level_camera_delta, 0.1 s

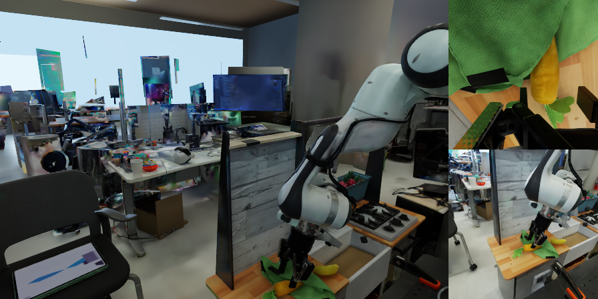R 194 579 658, -29 95 -10, 34 0 -94, 56. Camera 636, 0 25 97, 100 0 0

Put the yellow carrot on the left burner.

R489522499499497500501
